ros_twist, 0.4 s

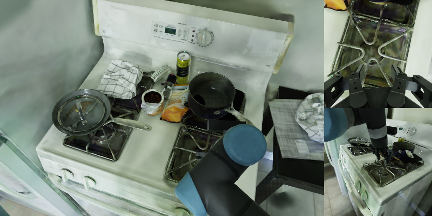R 491 -57 114, 32 9 -94, 25 -97 -1, 50. Camera 147 -2 778, 57 19 -80, 31 -95 0

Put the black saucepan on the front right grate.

twist: {linear: {x: 0.188, y: -0.063, z: 0.235}, angular: {x: 0.05, y: -0.08, z: 0.73}}
gripper: {position: 0.050}
